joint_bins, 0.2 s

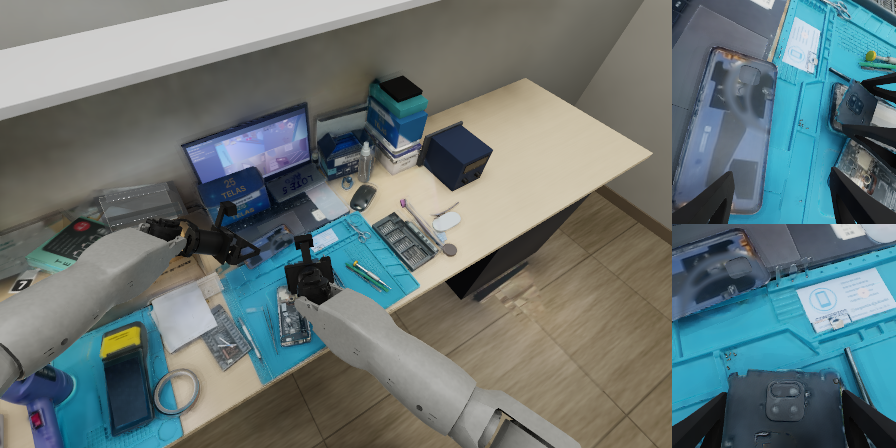R joints -19 -6 54 77 -47 -28 -43, 583 135 42, 70 16 -69, 22 -98 0, 68. L joints 35 55 -61 -74 59 25 38, 612 282 93, 29 -69 -66, -65 -65 39, 60. Torso joints -205. Base. Camera 159 61 816, 59 0 -81, 0 -100 0

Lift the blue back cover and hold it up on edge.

128 128 128 129 128 128 128 152 128 129 128 128 128 128 127 171 128 128 128 128
